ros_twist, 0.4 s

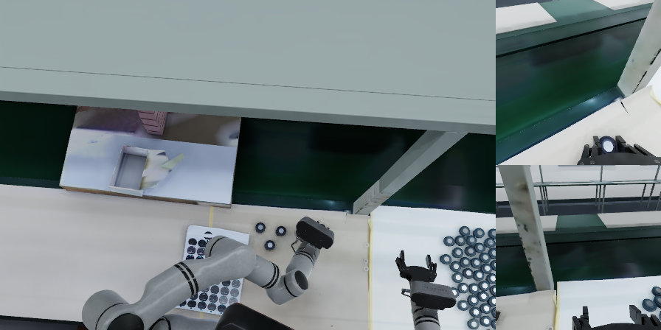R 421 -329 118, 79 21 -58, 26 -97 1, 64. L 412 -78 26, 64 -10 -76, -15 -99 1, 28. Camera 112 18 1459, 26 12 -96, 41 -91 0

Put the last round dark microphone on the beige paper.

right_twist: {linear: {x: 0.000, y: 0.000, z: 0.000}, angular: {x: 0.00, y: 0.00, z: 0.00}}
right_gripper: {position: 0.064}
left_twist: {linear: {x: -0.001, y: 0.000, z: -0.006}, angular: {x: 0.00, y: -0.01, z: 0.00}}
left_gripper: {position: 0.046}
